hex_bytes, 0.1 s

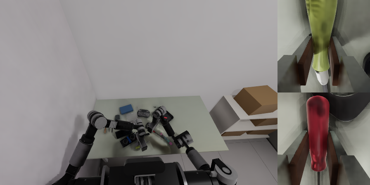R 146 1138 510, 0 100 0, 62 0 79, 16. L 26 1139 360, 0 100 0, -39 0 92, 15. Camera 1152, 0 74 67, 100 0 0

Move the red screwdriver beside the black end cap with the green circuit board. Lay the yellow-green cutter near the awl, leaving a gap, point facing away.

800800800800800800FFF8018097F77FE8137FFFFF
